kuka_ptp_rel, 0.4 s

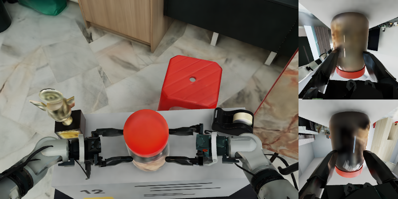R joints -57 -42 88 47 -98 33 -69, 327 -39 463, 6 98 -21, -100 5 -5, 57. L joints -61 63 -98 20 104 33 48, 318 76 460, 24 -93 -27, 97 23 10, 57. Camera 99 -8 1071, 50 5 -86, 7 -100 -1

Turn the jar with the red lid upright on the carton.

R: PTP_REL {A1 -1.80, A2 -3.84, A3 7.67, A4 -3.28, A5 4.54, A6 2.28, A7 4.07}
R: GRIP(56.2)
L: PTP_REL {A1 -0.90, A2 2.68, A3 -3.91, A4 -1.45, A5 -1.15, A6 1.01, A7 -2.96}
L: GRIP(56.1)
